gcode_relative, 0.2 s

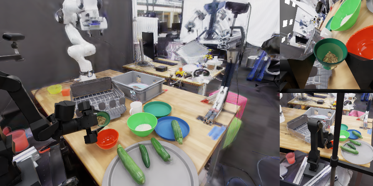R 363 5 111, 92 12 -36, -24 -54 -81, 69. Camera 124 -537 511, 62 65 -44, 70 -71 -6

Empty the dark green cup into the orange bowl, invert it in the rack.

G91 G1 X-2.6 Y-5.2 Z-2.5 A6.9 B0.6 C-3.7 S64.6
